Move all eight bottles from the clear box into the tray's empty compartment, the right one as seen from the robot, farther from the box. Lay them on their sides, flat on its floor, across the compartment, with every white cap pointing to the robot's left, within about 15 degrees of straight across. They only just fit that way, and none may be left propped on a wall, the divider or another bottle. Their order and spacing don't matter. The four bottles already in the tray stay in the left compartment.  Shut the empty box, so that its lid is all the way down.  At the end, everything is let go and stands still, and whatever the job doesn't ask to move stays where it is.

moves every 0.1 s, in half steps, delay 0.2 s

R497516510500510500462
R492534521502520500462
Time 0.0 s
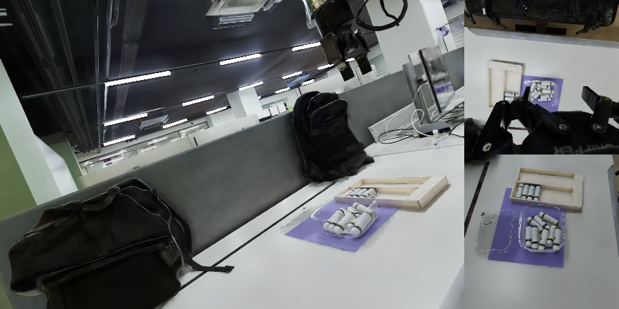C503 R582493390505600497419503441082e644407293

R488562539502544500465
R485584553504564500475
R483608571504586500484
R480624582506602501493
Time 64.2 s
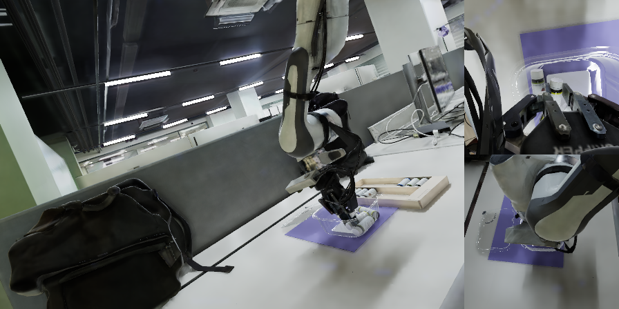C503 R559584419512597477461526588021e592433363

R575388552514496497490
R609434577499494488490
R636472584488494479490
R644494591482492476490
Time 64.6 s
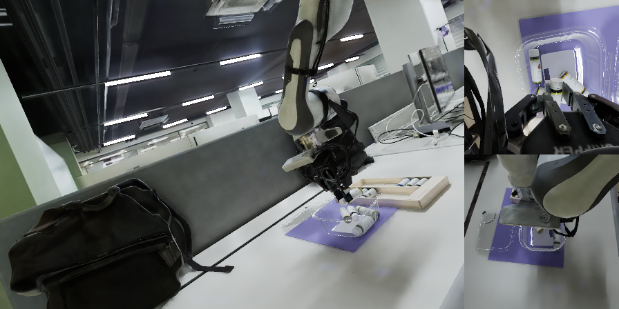C503 R565569427514598485460519590021e596425358

R641506593482490476490
R635512594482490476490
R628528591484490478490
R624542589486490482490
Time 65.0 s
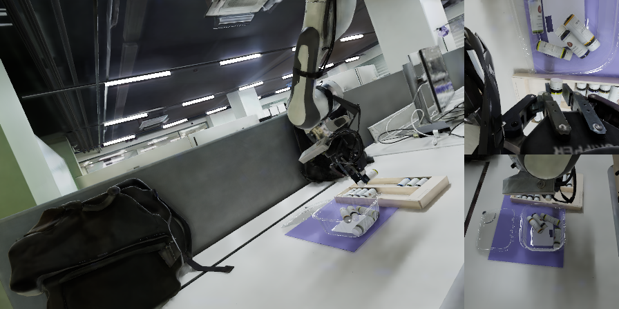C503 R588567440527594479463530588021e599429364

R609550579487492487490
R595552572489492491490
R569538555490492495490
R546524541492492497490
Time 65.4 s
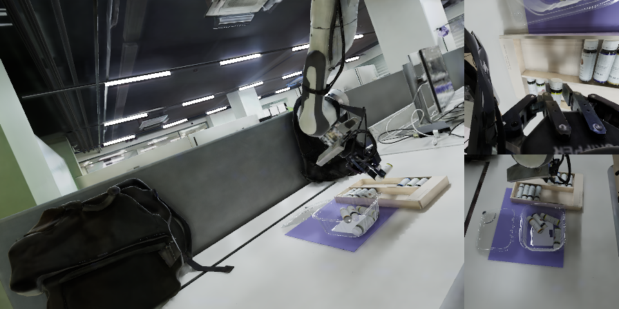C503 R610574453539588474466540585021e598440375

R514504518496496504490
R492488497497498508490
R487482491497498508490
R487480491497498510490
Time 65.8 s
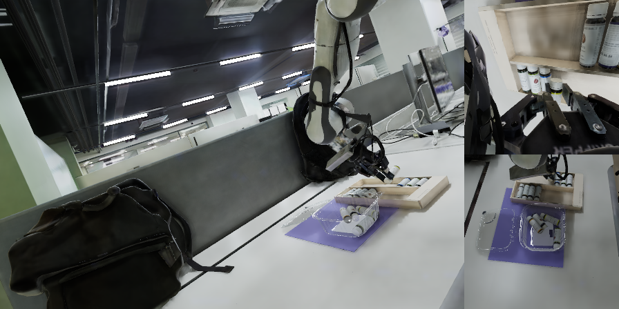C503 R615578457542587474466542584021e599447379

R487480491497498510490
R487480491497498510490
R489480491497498508490
R489480491497498510490
R489482489497498508490
R491488487497500508490
R495494487497500506490
R499500490
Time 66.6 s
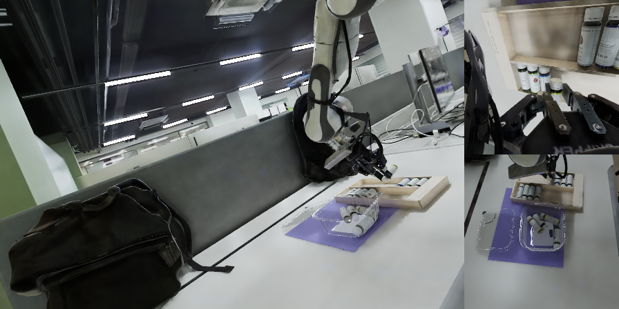C503 R614577457541588474464541584021e599446379

R503504494
R502504498
R502504502
R500504504
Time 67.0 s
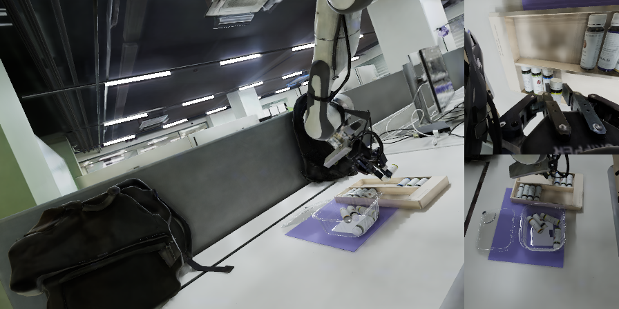C503 R614576455539588473464542583021e600444378

R499502506
R499502506
R499502506
R499502506
R499502506
R499502506
R499502506
R499502506
R500502504
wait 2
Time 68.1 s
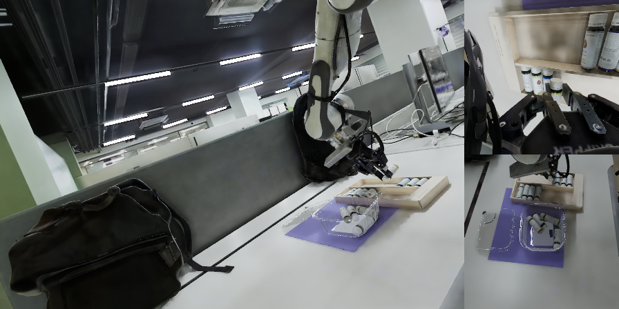C503 R613576456538588473463541583021e600444379

hold
R495516510500502498490
R488532517503506494490
R482542514502506496490
R479548510502506496490
R483546504500504502490
R489542505495502510490
R496534500488502521490
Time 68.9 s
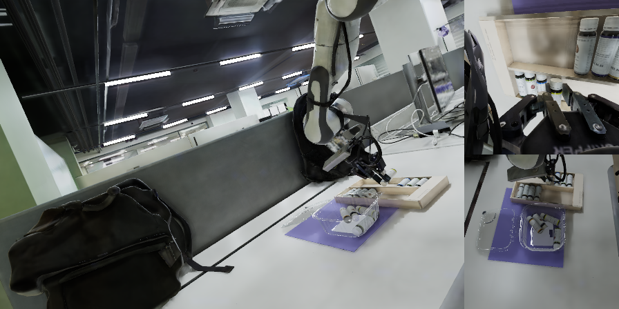C503 R611580457538588473464541584021e599447380

R498532496479502532490
R501528492478502534490
R501522488479502530490
R501514490484500518490
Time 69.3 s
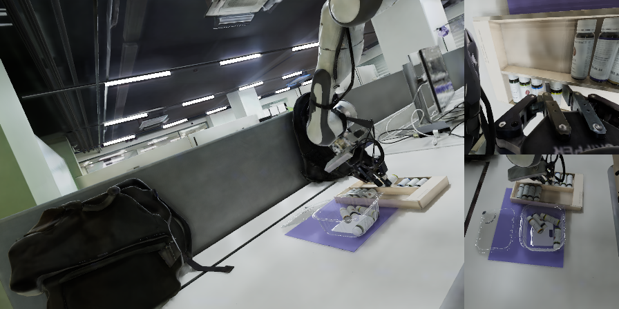C503 R611584457529591469460541582021e603450383

R495508491489500509490
R499500486494498499514
R504492480497498494507
R506492481497498494507
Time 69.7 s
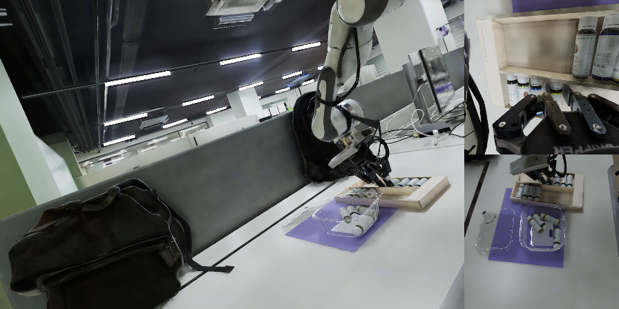C503 R612586457519591464457540581021e608451386

R506492481497498494500
R508492481497498494500
R508492481497498494500
R508492481497498494500
R508492483497498494500
R507492487
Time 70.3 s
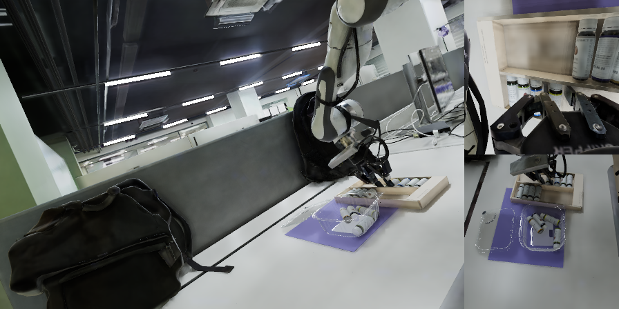C503 R612586456519591464456541580028e608451386

R507492491
R505494494
R502498498
hold
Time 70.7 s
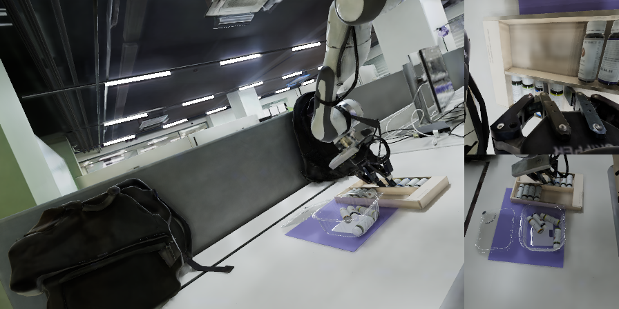C503 R612585455521591463456543579028e607450385

hold
hold
hold
hold
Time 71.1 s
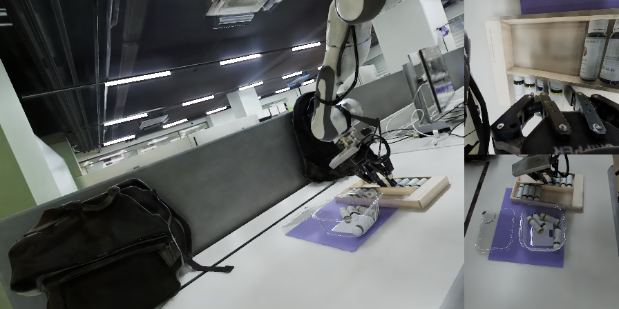C503 R613585454522590463457543579028e607449385

R497484508
R493466513
R484436522500500498500
R477412530500500496500
R437416488504502500500
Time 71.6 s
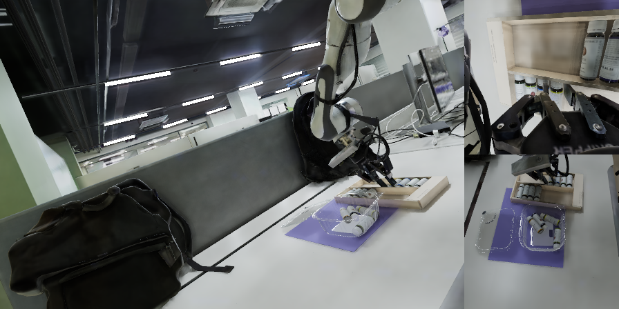C503 R612582455522590463457543579028e607448383

R401428444507502507500
R377444407507502509500
R361452385507502511500
R357468383509504511500
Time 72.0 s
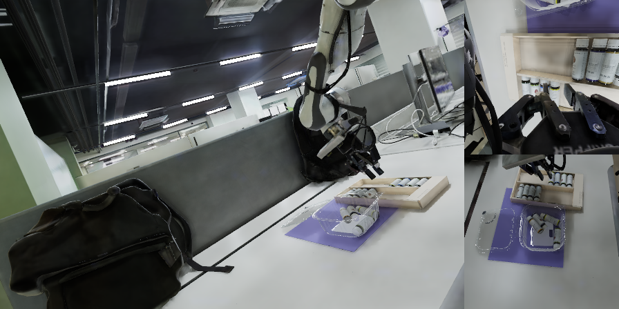C503 R604571453522590464458543580028e605442379

R361480385511504513500
R368494390511504511500
R372502395509502511500
R373510401509502511500
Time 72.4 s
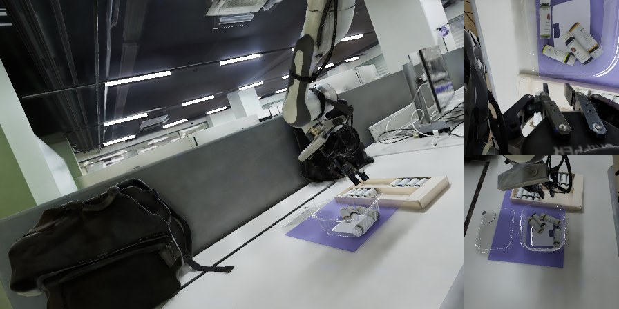C503 R582566436521592466457540581028e600432368

R375514407507502511500
R404544434507504509500
R434574459505504507500
R472582479503504506500
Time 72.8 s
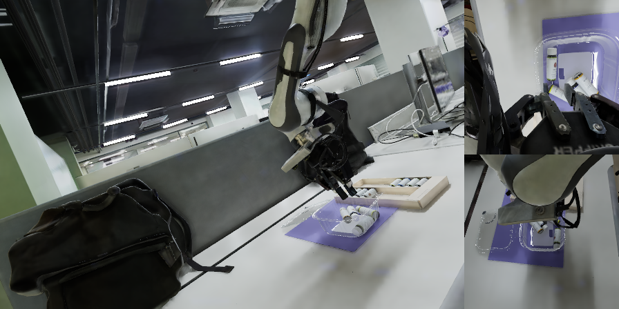C503 R563567420520593468455537581028e596428361

R493584491501504506500
R500568496501504506500
R500550496503504508500
R494532499503502508500
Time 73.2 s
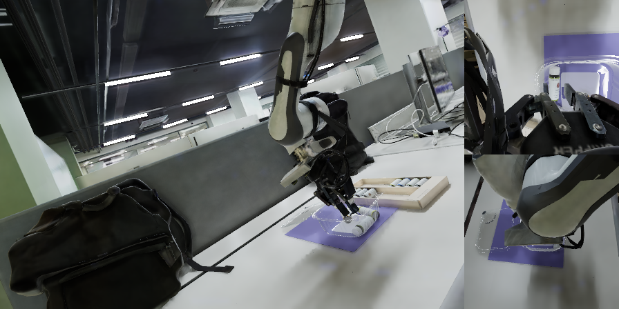C503 R560576414520593469455537581028e592430361

R487518505503502508500
R485512509503502508500
R483510508501502508500
R483510508501502508500
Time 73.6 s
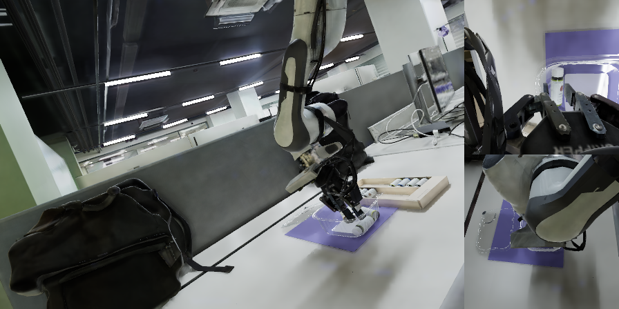C503 R562580412520593469456537582028e591432362

R483510508501502508500
R487510509501500508500
R491510507
R498508504
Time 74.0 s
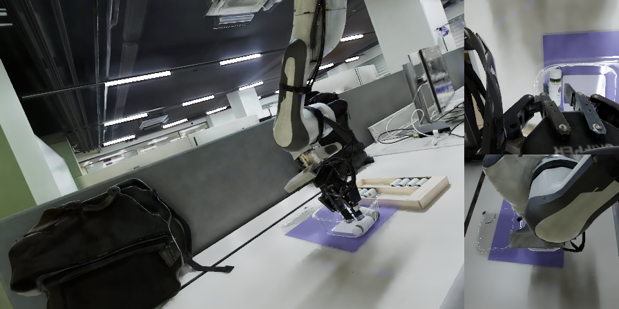C503 R560580413518593470456536583028e591432362

R500506502
hold
hold
hold
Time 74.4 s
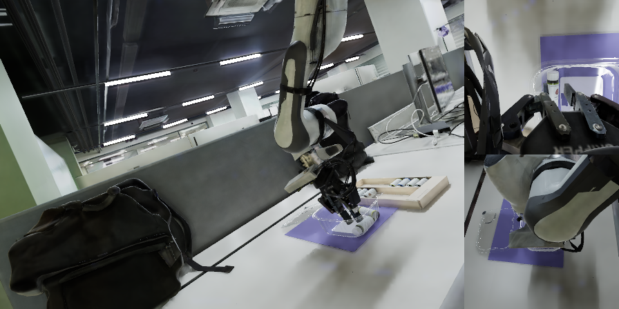C503 R560581413516594470455535582028e591432363

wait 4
R509496495502496498500
R517494488504490498500
R517508488504490496500
R517522488505490494500
R507528495502492496500
